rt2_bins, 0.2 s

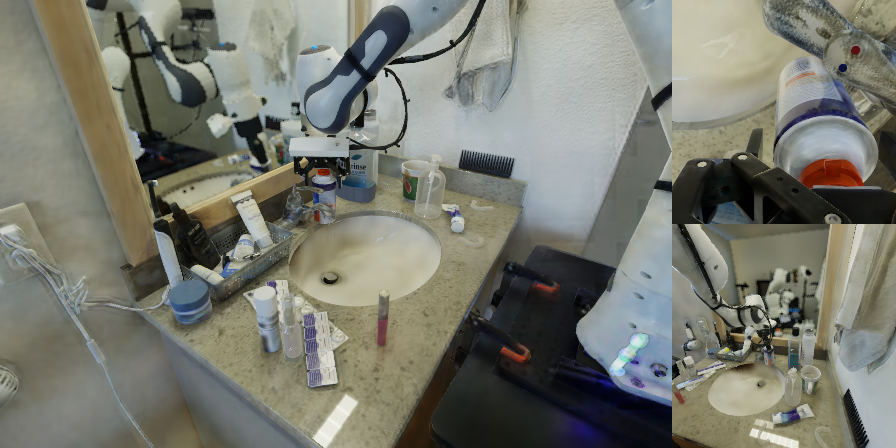R 691 -60 99, 9 -15 -98, 83 56 -1, 85. Camera 108 587 489, 55 -66 -50, -77 -64 -1

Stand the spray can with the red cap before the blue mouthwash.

0 128 128 128 128 128 128 129
